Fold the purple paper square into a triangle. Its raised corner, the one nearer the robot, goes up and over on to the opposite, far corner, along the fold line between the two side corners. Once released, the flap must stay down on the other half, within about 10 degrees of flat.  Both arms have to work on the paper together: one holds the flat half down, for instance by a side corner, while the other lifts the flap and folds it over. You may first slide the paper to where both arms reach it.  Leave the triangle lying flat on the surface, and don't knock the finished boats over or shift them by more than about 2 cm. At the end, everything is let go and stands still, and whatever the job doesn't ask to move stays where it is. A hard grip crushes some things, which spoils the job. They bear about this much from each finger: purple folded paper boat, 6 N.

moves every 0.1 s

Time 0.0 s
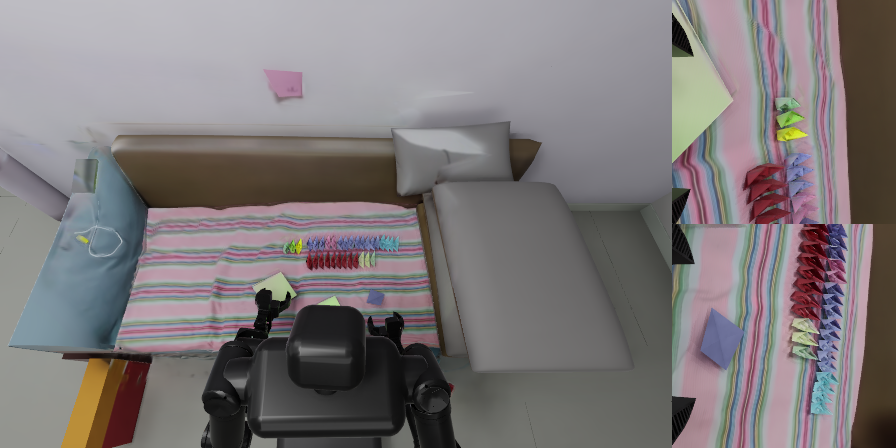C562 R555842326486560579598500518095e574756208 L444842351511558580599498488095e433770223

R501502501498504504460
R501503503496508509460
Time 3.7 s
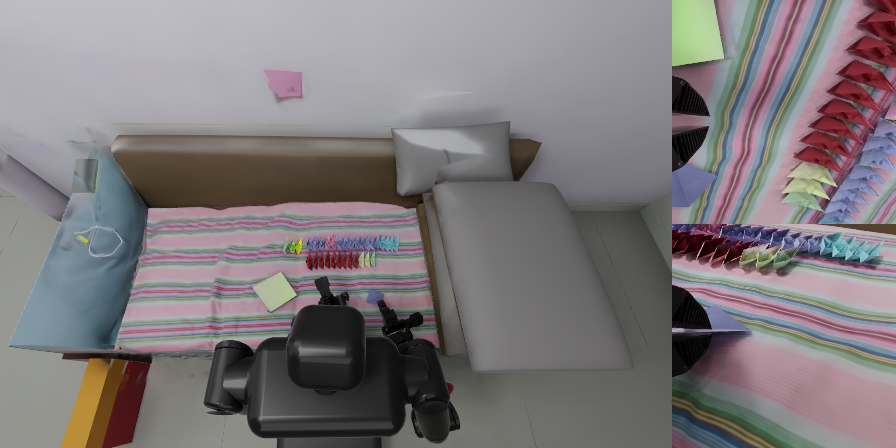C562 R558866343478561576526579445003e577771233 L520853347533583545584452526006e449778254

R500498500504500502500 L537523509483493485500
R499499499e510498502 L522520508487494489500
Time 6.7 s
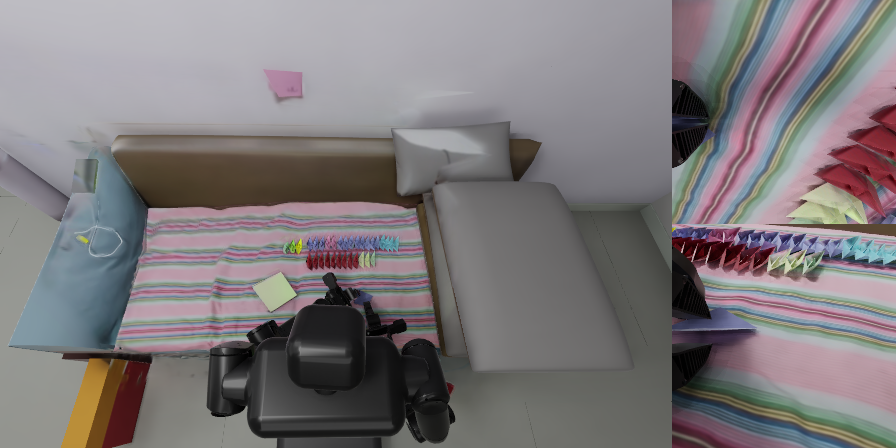C562 R543866339485560579520580443020e574771232 L533870352544583534573445541004e451774282

L500505498e499497507
L500504497e498498507
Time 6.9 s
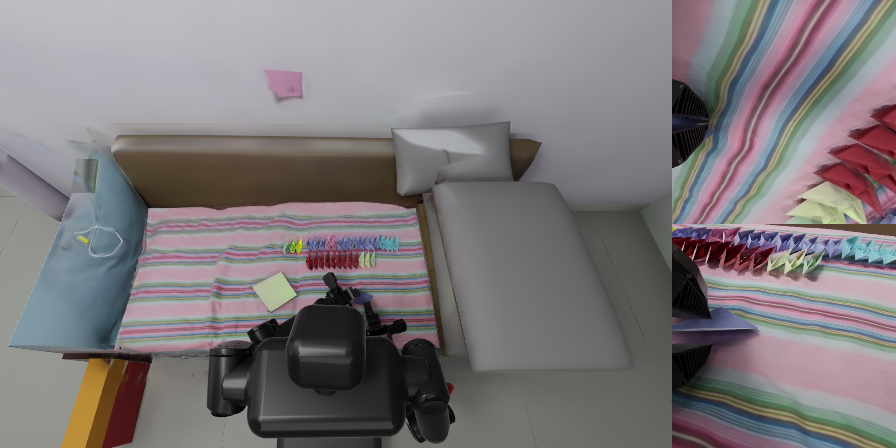C562 R543866339485560579520580443020e574771232 L534870353544583534572444542004e451774283

L498504497
L497504496
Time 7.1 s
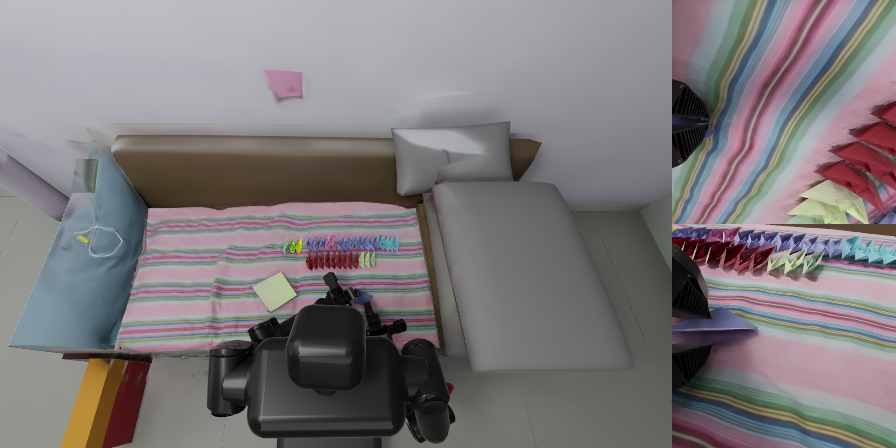C562 R543866339485560579520580443020e574771232 L534870353544583534572445541003e451773284

L497504497
L498504497
L498503497
L498503497
L498503497
L498503497
L498503497
L498503497
L498503497
L498503497
R499498506498500500500 L498503497
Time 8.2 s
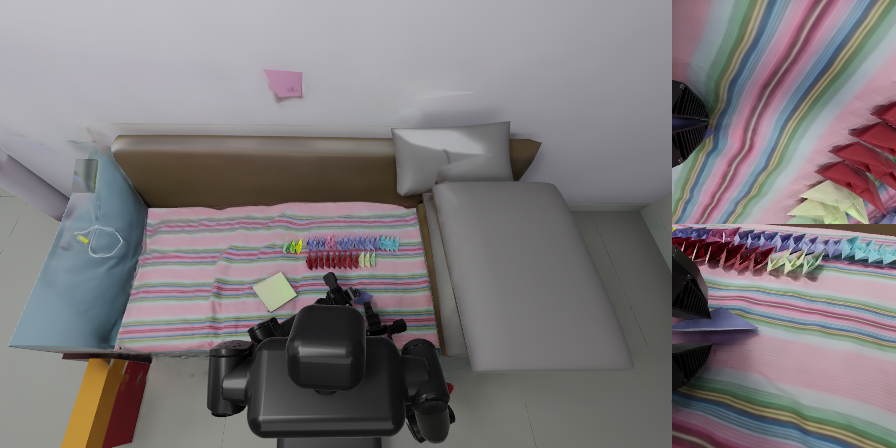C562 R543866339485561578520579442020e574771233 L534870353544583534572445541003e451773284

R498497512496499500500 L498502497
R498493513496498500500 L498502497
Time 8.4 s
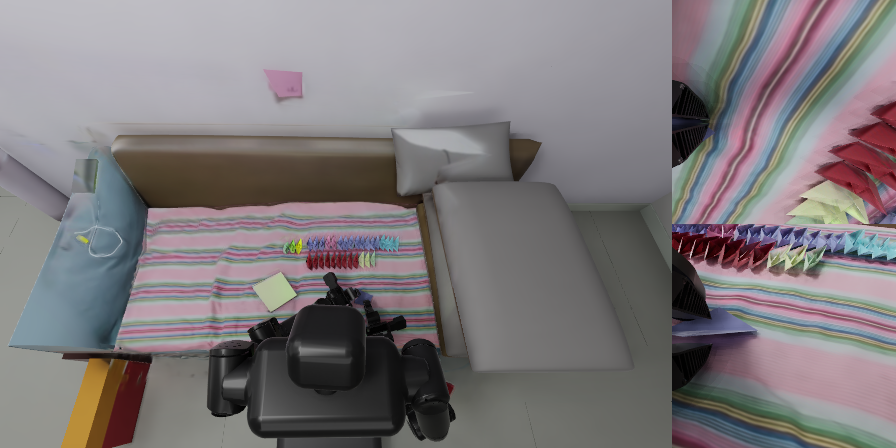C562 R542866341484563576521577440020e575771234 L534870353544583534573445541003e451773284

R500491509495498499500 L498502497
R500491507495498500500e517498509 L498502497e496498506
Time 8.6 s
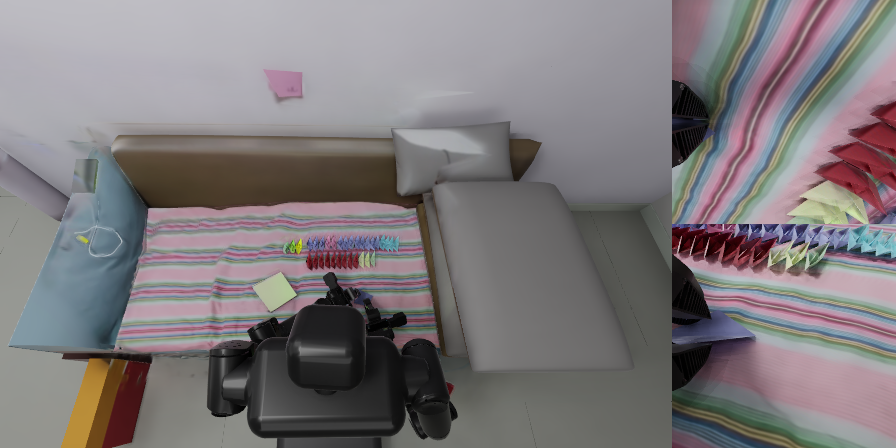C562 R542864342484567573523574437020e577771235 L534870353544583534572445541003e451773285

R500491509495498500500e517498511 L498502498e496498507
R498492510495497499500 L499502498
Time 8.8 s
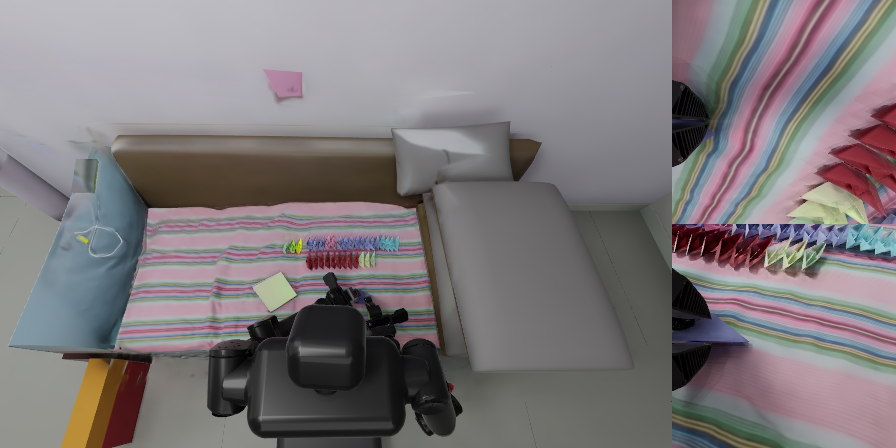C562 R543863344483570570524571434020e580771237 L533870353544583534573445541002e450773286

R496492510495497500500 L499502498
R498494510495498500500 L499502498499501501505
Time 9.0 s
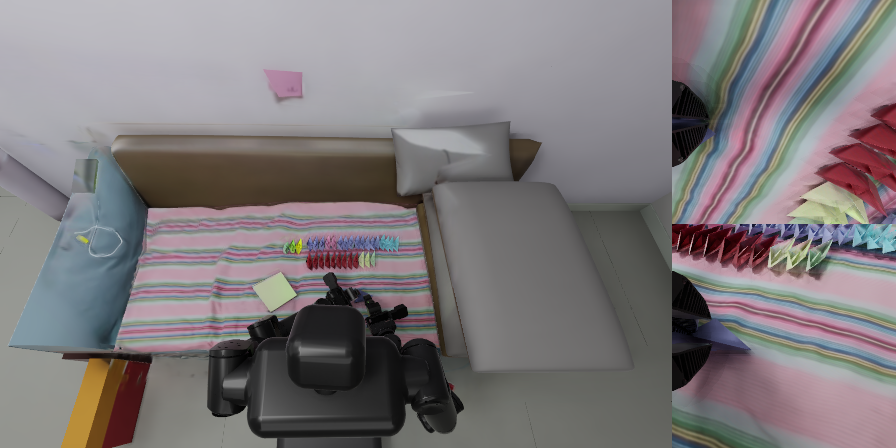C562 R542862345482573566526568432020e582771239 L533870353544583534573445541002e450773286

R498494511496498500500 L499502498
R497495511496498500500 L499502498
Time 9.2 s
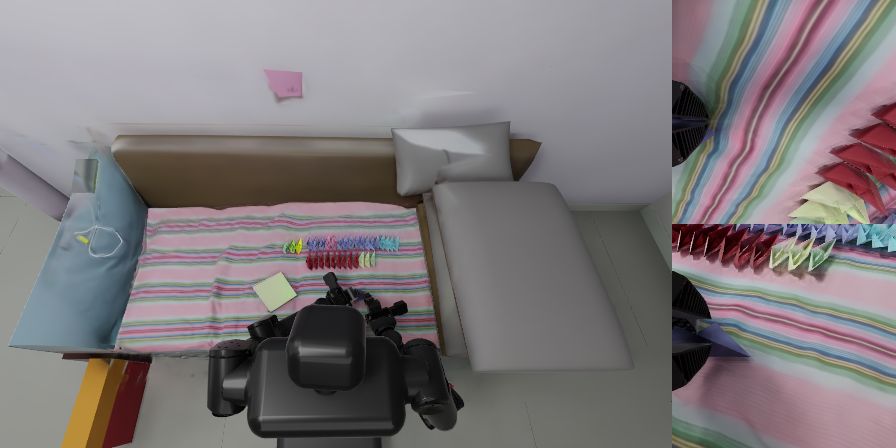C562 R542862347481575563527566430020e582771241 L533870353544583534573445541002e450773286

R497496511496499500500 L499502498
R496497511497499500500 L499502498
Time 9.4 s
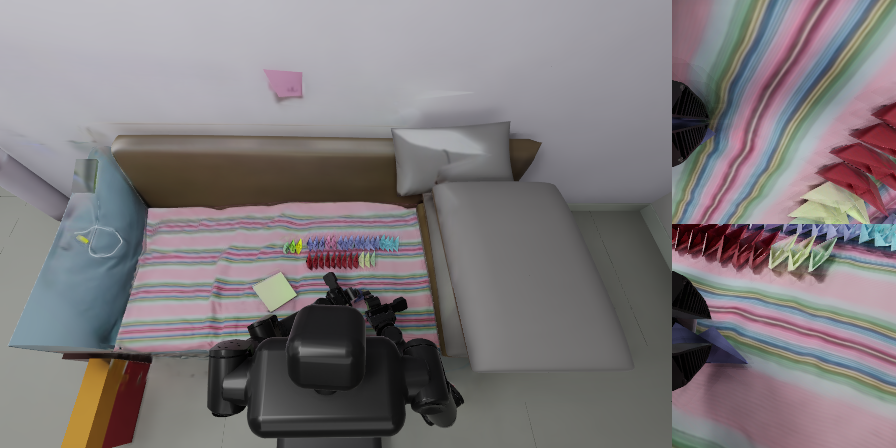C562 R541861349481577561528564428020e582772244 L533870353544583534573445541002e450773286

R496498511497499500500 L499502498e496498506
R496500509497499500500 L495495496e486499504
